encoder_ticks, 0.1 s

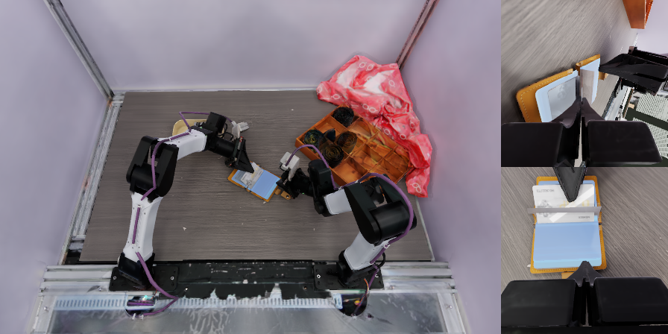R joints 18 96 24 41 -33 -18, 308 -115 22, 51 75 -43, 83 -56 0, 0. L joints -24 133 91 -23 57 -19, 359 -18 33, -13 -86 -49, -25 -45 85, 1. Camera -158 -29 966, 49 1 -87, -1 -100 -2
2257,3135,2320,2515,1673,1839,0,1772,3565,3086,1789,2691,1836,1

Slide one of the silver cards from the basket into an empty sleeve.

2257,3135,2320,2515,1672,1839,0,1771,3549,3078,1800,2692,1830,0
